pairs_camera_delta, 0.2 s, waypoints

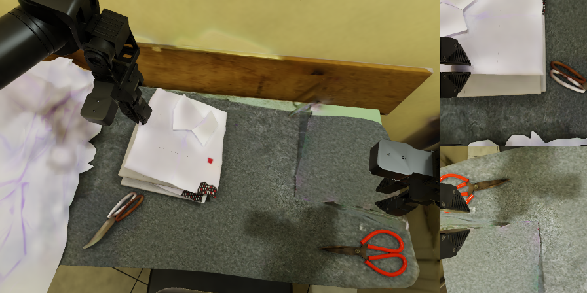R 345 106 565, 0 38 93, 26 -89 36, 25. L -199 -73 680, 3 39 92, -97 -21 13, 9. Camera 758, 0 -38 -92

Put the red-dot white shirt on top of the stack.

R: rotation rx=+0.1 ry=+0.0 rz=-0.1 grip=+2 | L: position x=-10 y=+3 z=+12 rotation rx=+0.0 ry=-0.3 rz=-0.4 grip=-9
